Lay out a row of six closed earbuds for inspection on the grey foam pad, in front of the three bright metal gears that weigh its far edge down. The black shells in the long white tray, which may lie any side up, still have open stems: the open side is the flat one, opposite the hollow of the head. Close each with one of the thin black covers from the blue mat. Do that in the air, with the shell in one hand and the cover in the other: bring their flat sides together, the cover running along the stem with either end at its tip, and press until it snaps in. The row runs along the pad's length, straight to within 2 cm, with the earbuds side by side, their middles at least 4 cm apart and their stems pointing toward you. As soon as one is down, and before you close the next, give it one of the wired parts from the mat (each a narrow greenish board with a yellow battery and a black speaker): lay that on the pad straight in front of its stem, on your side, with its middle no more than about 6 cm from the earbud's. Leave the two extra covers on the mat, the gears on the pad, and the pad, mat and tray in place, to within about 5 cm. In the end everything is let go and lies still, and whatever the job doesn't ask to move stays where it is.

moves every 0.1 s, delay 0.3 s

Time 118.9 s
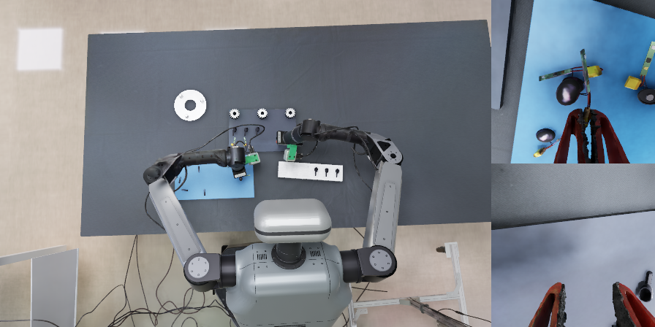C582 R540859321467594501406467500027 L494861296500600500531500405004

R512504489 L510497510500492500497
R513505489499500497500 L510497511501491499497
R514505490499501496500 L510498511501491499497
R512504490500501497500 L509498510500491500497
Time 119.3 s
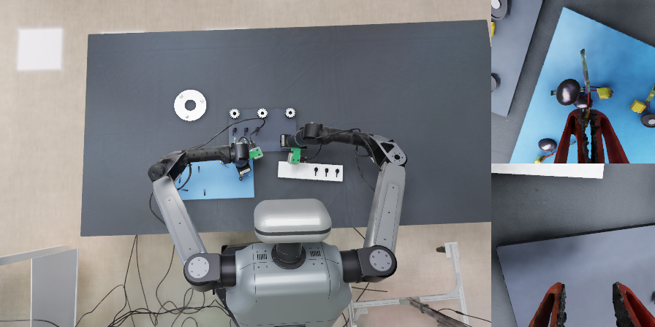C582 R544859317471596501404471500027 L498861299499600500543500410004

R512504489500500497500 L510498510500491500497
R513504488499500497500 L510498510501491500497
R512504489499501497500 L510497511501491499497
R512504489499501496500 L510497511500491499497
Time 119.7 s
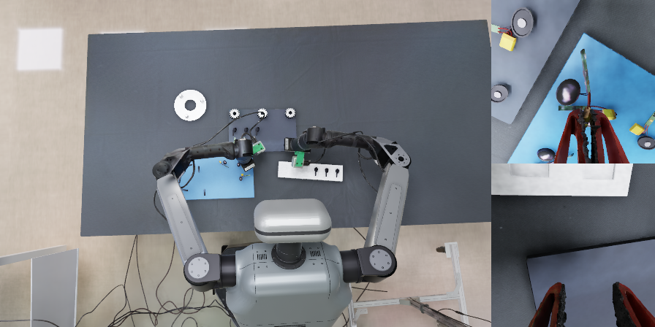C582 R549860314475597501403475501027 L501861302499600500555500416004

R512504489499500496500 L509497511500491500497
R512504489 L510498510501491500497
R513504489500501497500 L510498510501492500497
R514504489500501496500 L510498510500492499497
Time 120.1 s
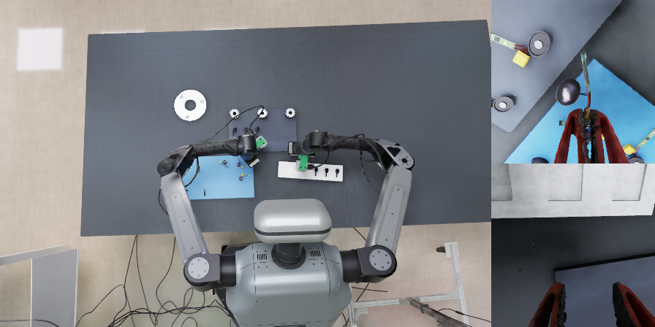C582 R554860310480598501402480502027 L504861306499600500566500425004

R512504489499500497500 L510498511501491499497
R512504489499500497500 L509499511501491500497
R513504489499501497500 L510500510500491500497
R512503489500501497500 L510500510500491499497
